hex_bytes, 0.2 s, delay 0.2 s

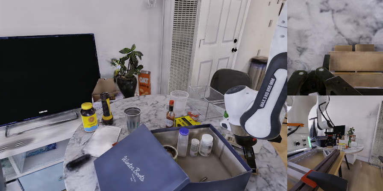R 449 550 476, 35 92 -16, -38 -1 -92, 75. Camera 577, 0 43 90, 100 0 0

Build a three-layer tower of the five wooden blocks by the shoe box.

800800800800800800002
